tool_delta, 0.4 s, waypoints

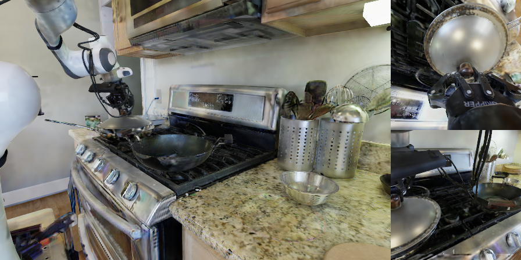R -339 138 1036, 14 93 34, -94 2 35, 42. Camera 297, 0 21 98, 100 0 0

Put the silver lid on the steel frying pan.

R496502507498498501460
